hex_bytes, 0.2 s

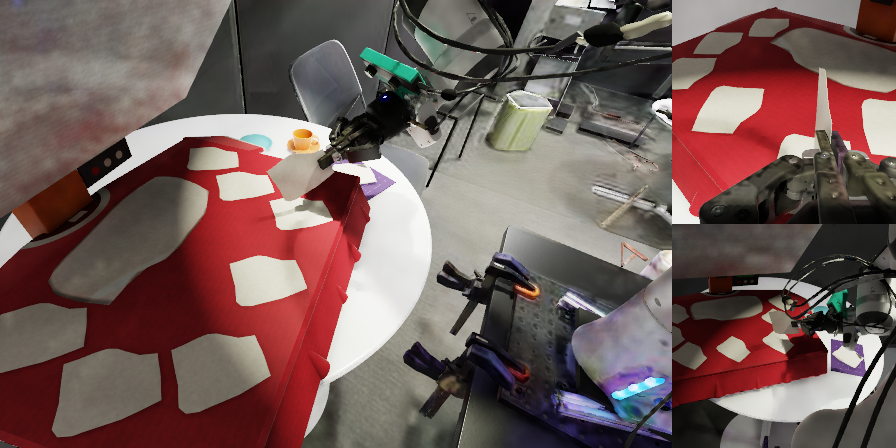R 10 323 502, -77 43 -47, -50 6 87, 2. Camera 526, 7 69 72, 100 -10 0

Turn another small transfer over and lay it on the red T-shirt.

8B1698A35747840C16FFF
